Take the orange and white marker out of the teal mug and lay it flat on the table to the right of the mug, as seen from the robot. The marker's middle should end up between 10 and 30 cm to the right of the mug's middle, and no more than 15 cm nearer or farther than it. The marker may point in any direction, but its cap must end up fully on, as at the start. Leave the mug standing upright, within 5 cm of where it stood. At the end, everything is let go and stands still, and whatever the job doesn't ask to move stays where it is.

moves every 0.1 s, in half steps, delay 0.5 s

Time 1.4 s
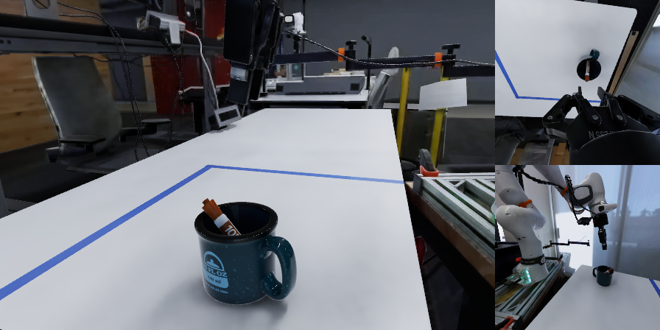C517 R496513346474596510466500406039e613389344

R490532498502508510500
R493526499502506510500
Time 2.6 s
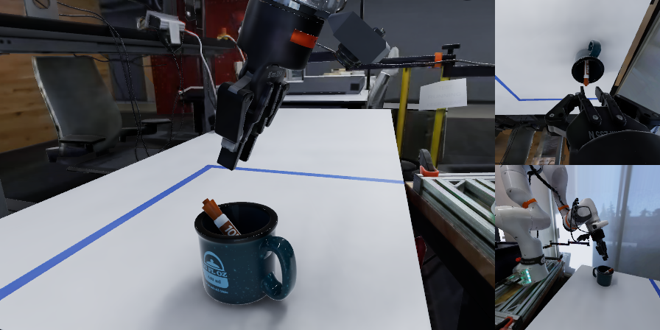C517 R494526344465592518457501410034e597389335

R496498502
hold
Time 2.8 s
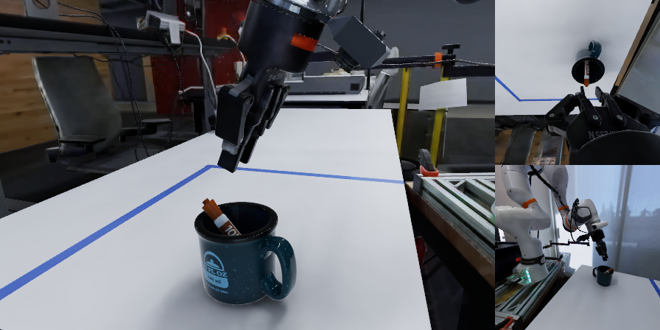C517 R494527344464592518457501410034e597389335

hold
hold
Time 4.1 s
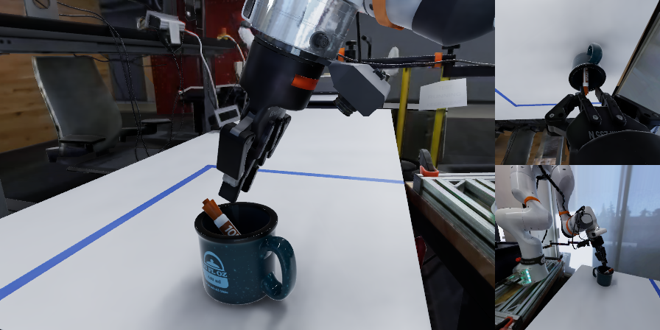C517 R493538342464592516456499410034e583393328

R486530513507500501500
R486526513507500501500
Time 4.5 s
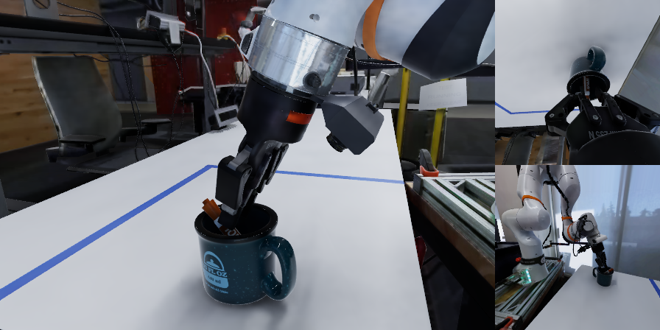C517 R493546342465592516455498411034e573398321

R486520513
R488514512
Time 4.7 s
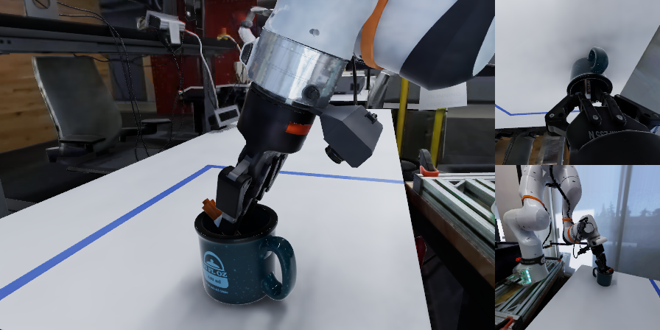C517 R492548342465592516455498411034e571400320

R487510510
R489506509
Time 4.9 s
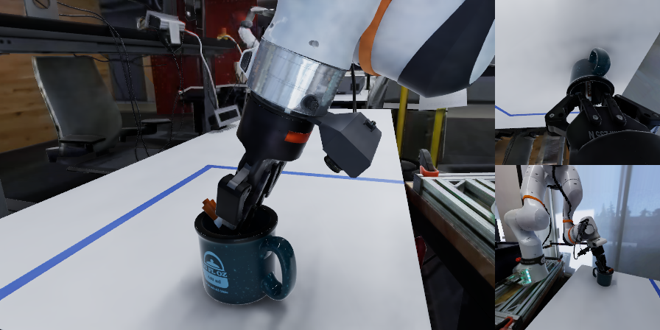C517 R492550343465592517455499411034e569401318

R489502509
R489502509
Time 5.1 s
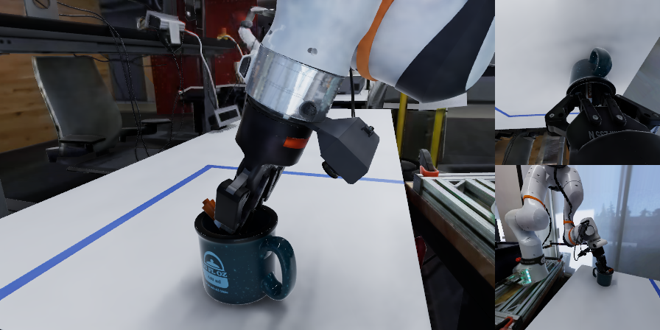C517 R492551343465592517455499411034e567403317

R489500509
R491500508
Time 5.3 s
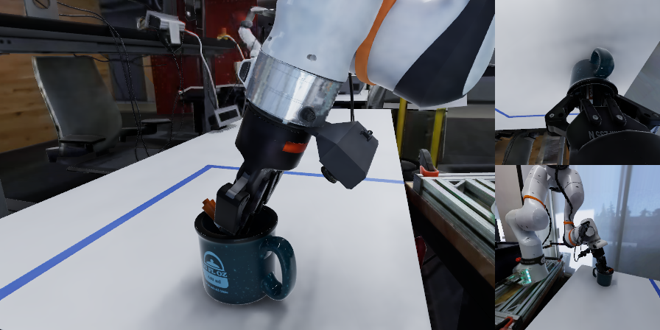C517 R492552343465592517455499411034e567404316

R493502505
R497500503
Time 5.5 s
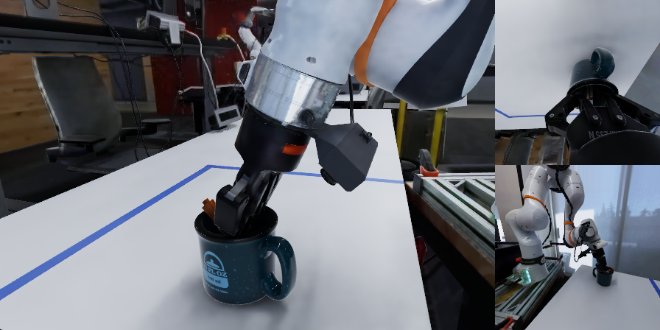C517 R492552343465592517455499411034e566404316

hold
hold
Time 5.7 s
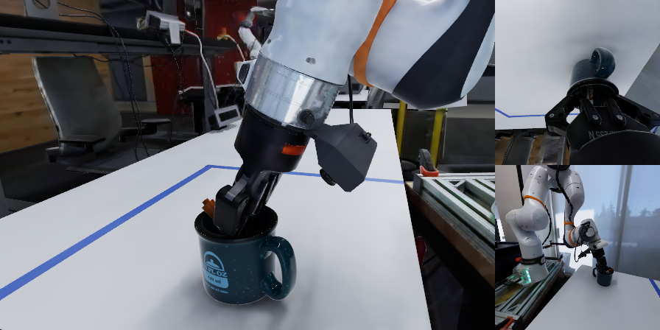C517 R491552344464592517455499411034e566404315

hold
hold
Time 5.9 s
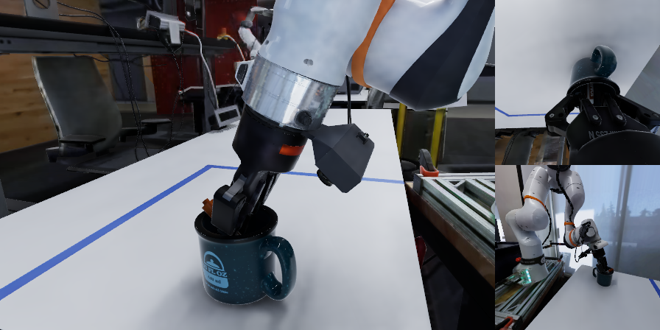C517 R491552344464592518455500411034e566405315

hold
hold
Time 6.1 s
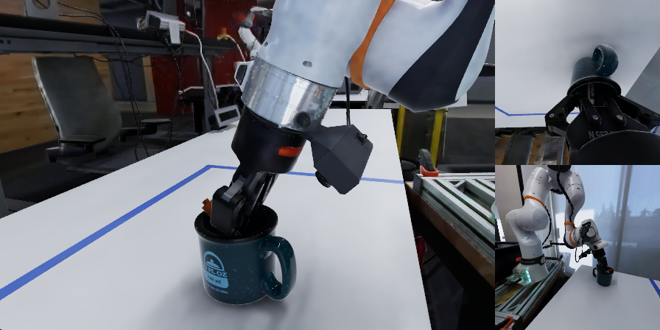C517 R490552344464591518455500411034e566405314

hold
hold
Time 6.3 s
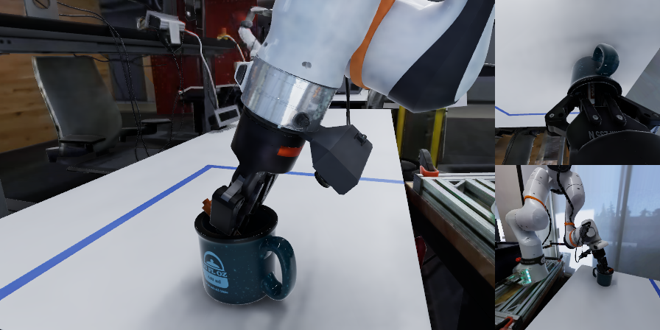C517 R490552345464591519454500411034e565405314

hold
hold
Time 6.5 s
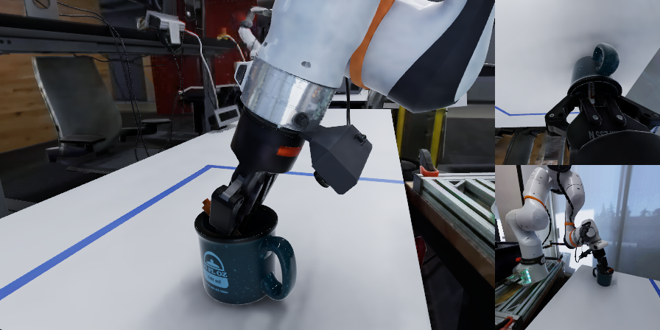C517 R490552345464591519454500411034e566405314

hold
hold
R503500501500500500466
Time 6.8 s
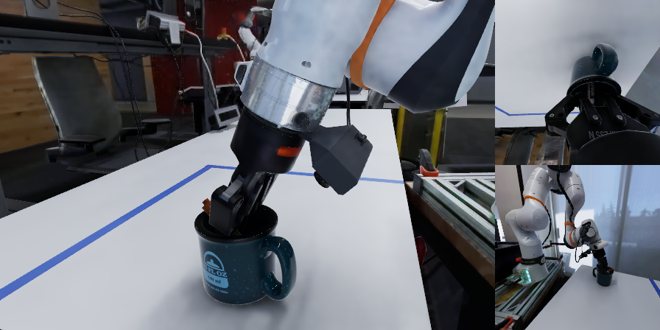C517 R490552344464591518455500411034e566405314

R503502501500500500466
R503500501500500500469
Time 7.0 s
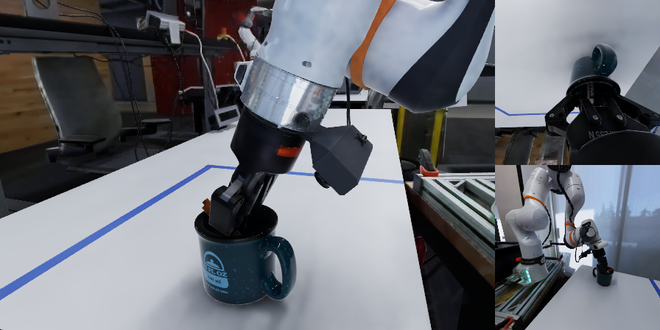C517 R490552344464591518455500411034e566405314

R503500501500500500478
R503500501500500500483
R503500501500500500483
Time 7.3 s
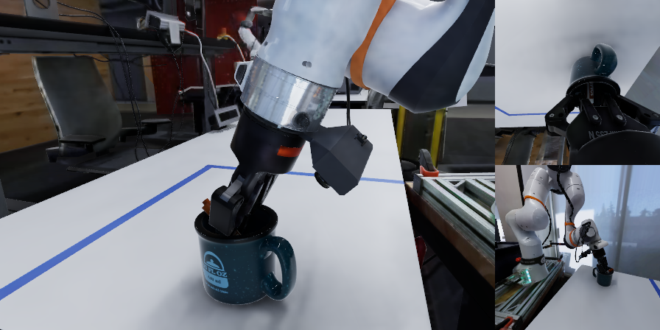C517 R490552344464591518455500411031e566405314

R501482502500500500483
R499466503
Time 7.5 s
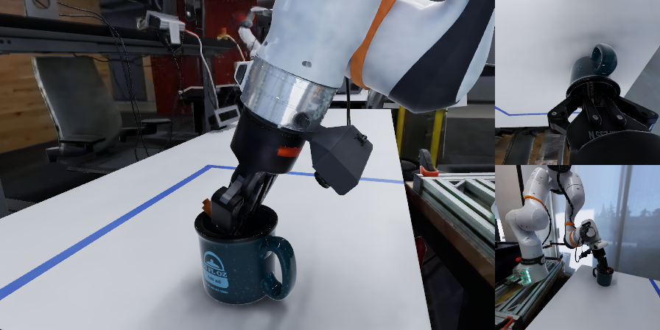C517 R490552344464591518454500411017e566405314

R497434503
R497412503
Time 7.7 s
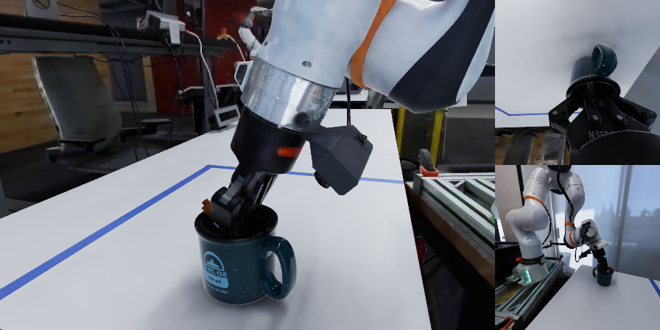C517 R490552344464591519454500411017e566405314

R503394501492500486490
R512392497484498472490
R523406497476498460490e614426677
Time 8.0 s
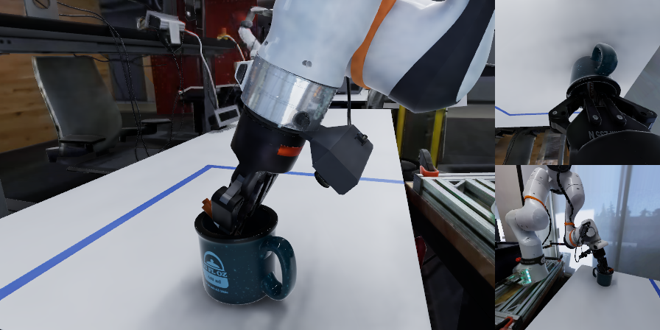C517 R489550345462591519454500411017e568404314

R532418499472498451490e600448640
R537446495473498453490e575468603
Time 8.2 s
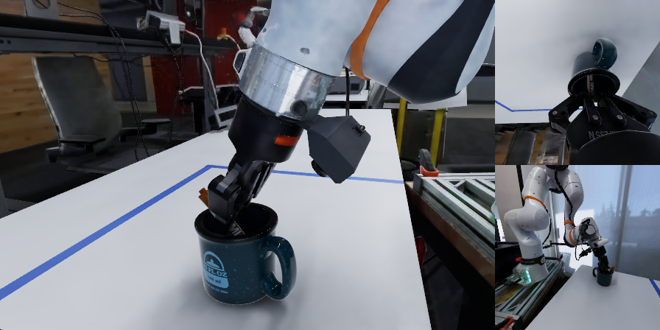C517 R488545346461590521454501411017e572401316

R537464486475496458490e556478574
R530474478479494466490e540486552
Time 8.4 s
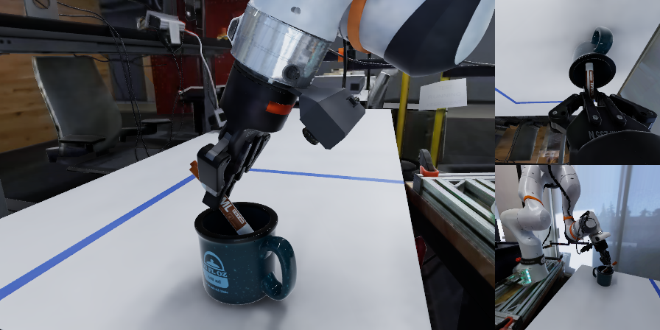C517 R486535347460589522453501412017e580396323

R522482475482492473490e525492537
R511490480488494483490
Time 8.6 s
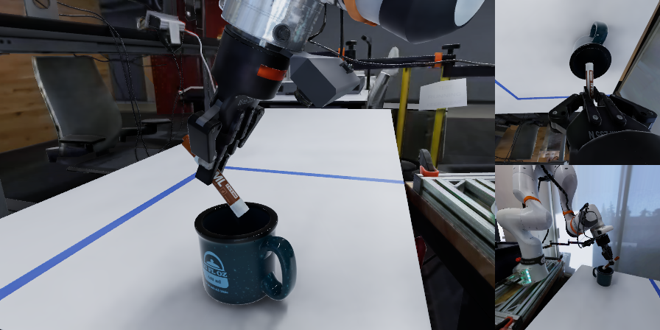C517 R485530348463591521453501412017e585392331

R503496492494496492490
R500500500498498494490
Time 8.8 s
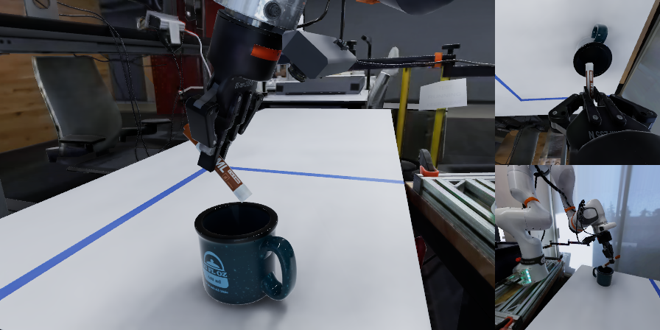C517 R488527350472594517452502412017e590390337

R497500503
R497498503
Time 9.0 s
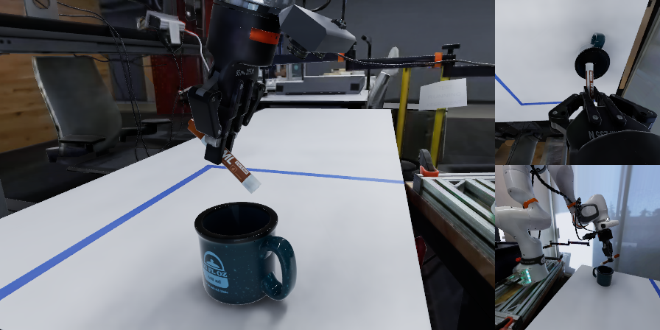C517 R489526348477596513453500412017e592389338

R494496502
R494496501
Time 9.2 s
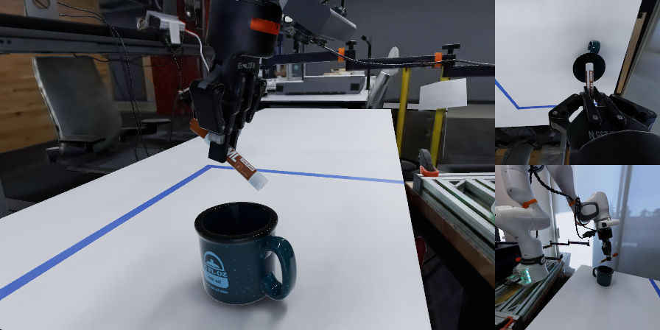C517 R490525346478597511454500411017e593389340

R496498500
hold
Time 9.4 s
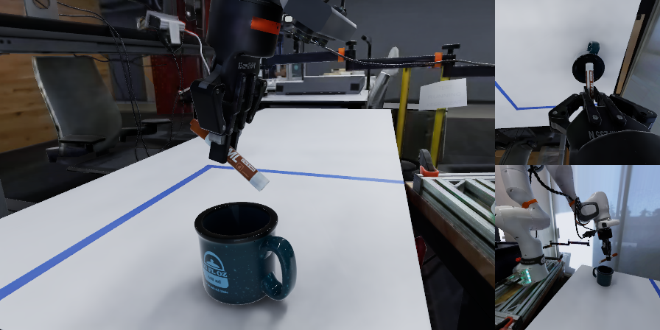C517 R490526346479597510455500411017e593389340

hold
hold
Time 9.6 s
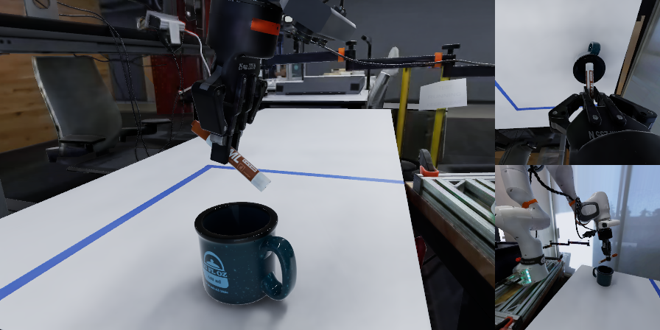C517 R490526347480597510455500411017e593389340

hold
hold
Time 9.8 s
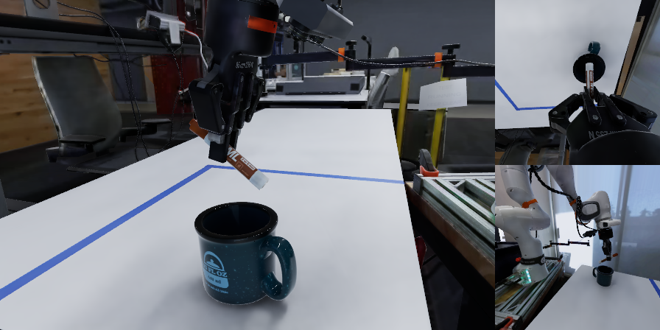C517 R490525347480597510455500411017e593389340

R515498529498500496490
R526498556497500493490
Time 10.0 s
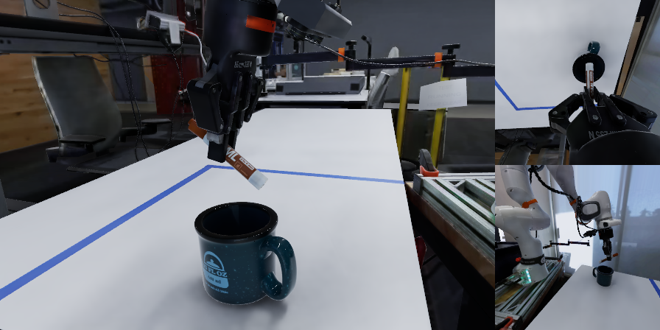C517 R490525347480598510455500411017e593389341

R526496554497500493490
R534496564496500491490
R540496568494500487490
R549496577493500483490
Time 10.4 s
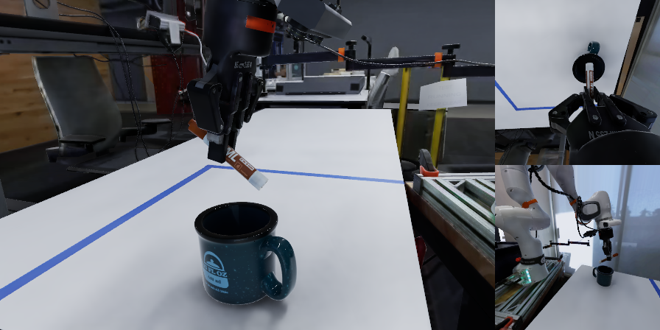C517 R490526347481598510455500411017e592389341

R536494558495500489490
R534500559494500485490
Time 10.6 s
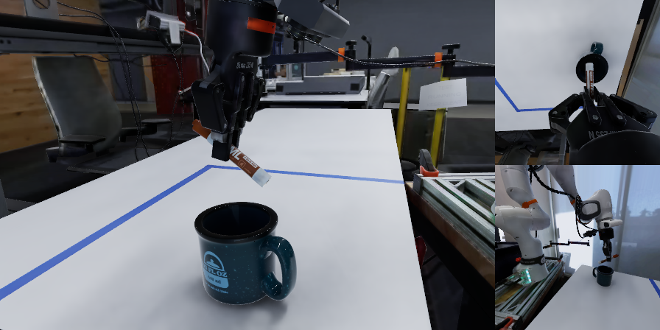C517 R492526353484598508455500411017e593389342

R535508561489500481490
R537514569487500475490
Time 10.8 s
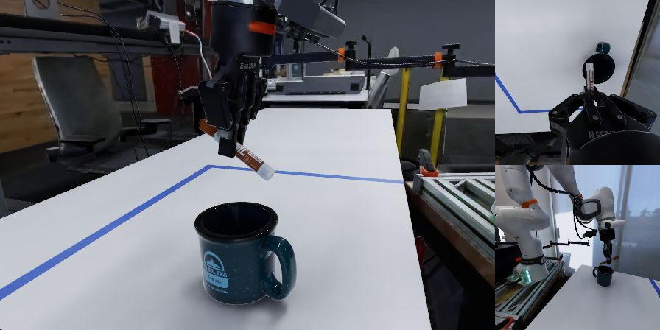C517 R494526356487599506455500411017e593389343

R534532574483502470490
R530550574481502467490
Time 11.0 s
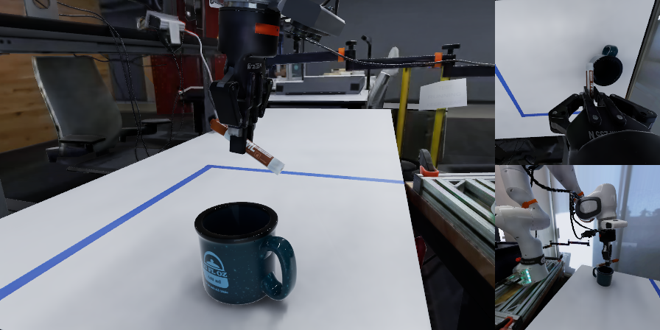C517 R497527362491600504455500411017e593388344

R522552560485502470490
R514568553485500471490
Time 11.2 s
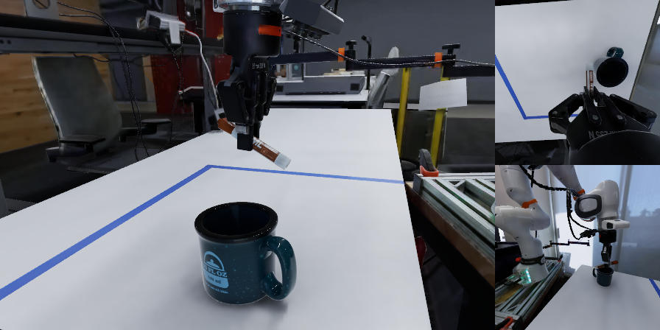C517 R501527367497600502455501411017e593388346

R511580545485498471490
R509586542487498471490
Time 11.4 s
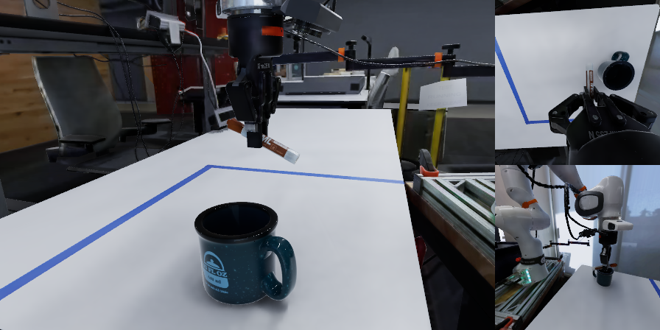C517 R504529372505600498455500411017e590389348

R507594536488498472490
R503600532490500476490
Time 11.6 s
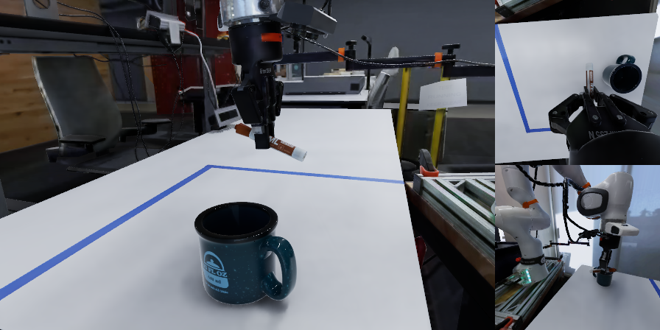C517 R506531376511599494454500411017e587389352

R500592524492500482490
R497584519497500488490
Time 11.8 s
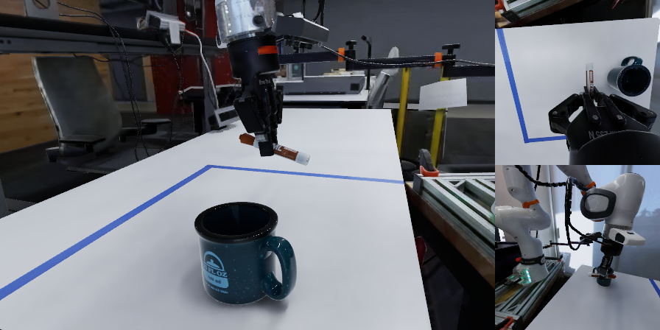C517 R508536379517598490454499411017e580391357

R496572515499502494490
R495556513
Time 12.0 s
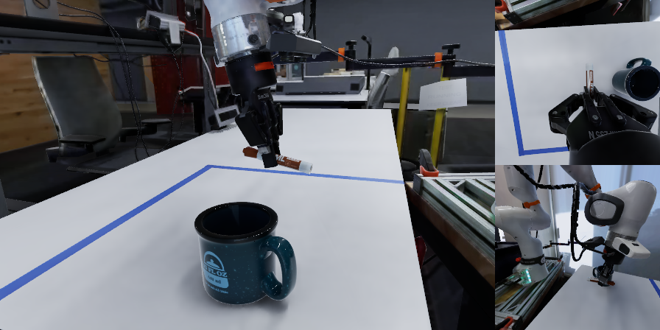C517 R509542381524596487455499411017e574394363

R492548512
R491540510507502501490
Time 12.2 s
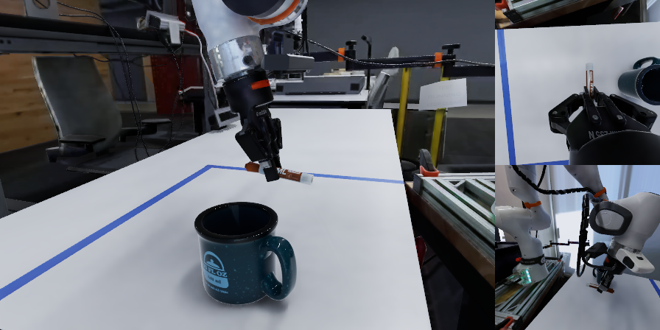C517 R510551383530594483455499411017e566399370

R491534510507502501490
R491524508507504501490
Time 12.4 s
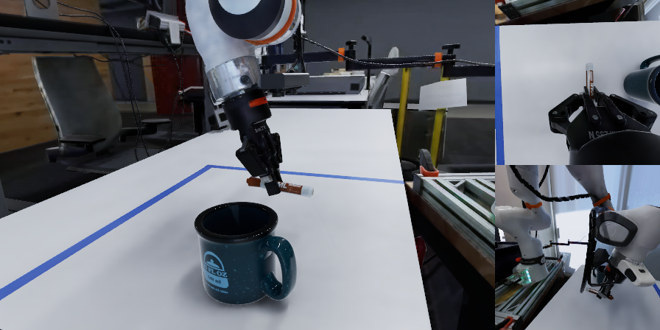C517 R510555383532593482456498410017e563401372

R491522508507504501490
R492522508508504503490
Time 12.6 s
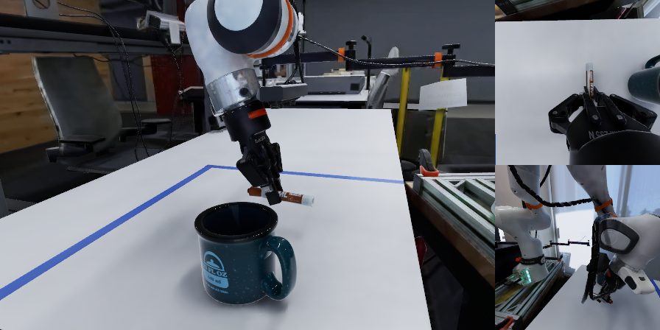C517 R511558383533593481456498410017e560403374

R492522508508502503490
R494522507508502503490
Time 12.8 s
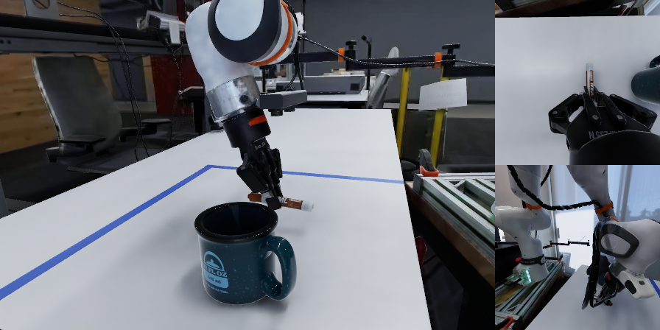C517 R511561383533592481456498410017e559405376

R493522505507502501490
R492516506507504501490
